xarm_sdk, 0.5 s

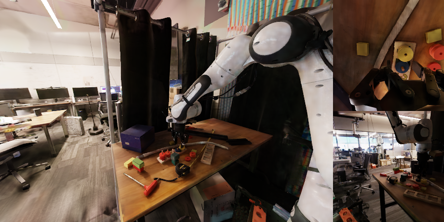R 578 -50 47, 2 0 -100, -100 7 -2, 52. Camera 135 471 457, 71 -66 -24, -69 -72 -3
arm.set_servo_cartesian([578.3, -49.9, 47.1, -178.9, 0.2, -93.9])
arm.set_gripper_position(535)

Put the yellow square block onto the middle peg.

arm.set_servo_cartesian([562.9, -69.4, 38.8, -180.2, 0.1, -92.5])
arm.set_gripper_position(533)
